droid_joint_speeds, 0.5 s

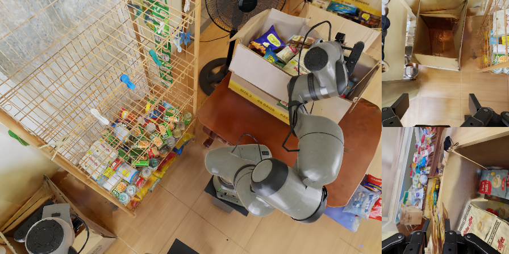R joints -53 -45 -44 -138 -72 149 123, -133 -793 946, -22 -81 -54, -14 58 -80, 24. L joints -85 -92 36 -142 64 61 -45, 350 311 838, 28 13 -95, -7 -99 -15, 88. Camera -14 133 1757, 22 -37 -90, -85 -52 0

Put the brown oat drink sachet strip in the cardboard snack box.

[0.40, 0.45, -0.53, 0.25, 0.45, 0.01, -0.06, 1.00, 0.00, 0.00, 0.00, 0.00, 0.00, 0.00, 0.00, 0.00]
